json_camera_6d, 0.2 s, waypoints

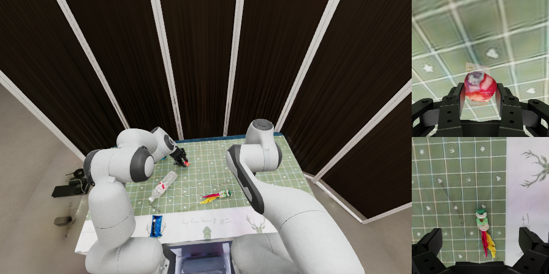R 198 161 840, 1 63 78, 6 78 -63, 85. L -142 176 1170, 48 65 59, 22 -74 63, 34. Camera 1064, -2 -65 -76
{"right": {"position": [0.198, 0.161, 0.840], "rotation": [0.998, -0.052, 0.026, 0.057, 0.779, -0.625], "gripper": 0.085}, "left": {"position": [-0.142, 0.176, 1.170], "rotation": [-0.852, 0.171, 0.495, 0.220, -0.741, 0.634], "gripper": 0.034}}

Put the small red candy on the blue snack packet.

{"right": {"position": [0.198, 0.161, 0.840], "rotation": [0.998, -0.052, 0.026, 0.057, 0.779, -0.625], "gripper": 0.085}, "left": {"position": [-0.143, 0.176, 1.168], "rotation": [-0.852, 0.168, 0.495, 0.221, -0.743, 0.632], "gripper": 0.000}}
